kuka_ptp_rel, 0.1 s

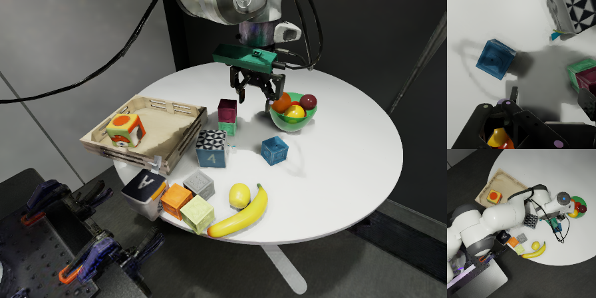R joints -6 37 -8 -95 5 132 -18, 670 -151 142, 0 -1 -100, -6 100 -1, 78. Camera 207 -415 478, 56 46 -69, 61 -79 -3

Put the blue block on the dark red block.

PTP_REL {A1 -0.26, A2 0.73, A3 -0.72, A4 0.33, A5 0.76, A6 0.26, A7 2.48}
GRIP(78.1)
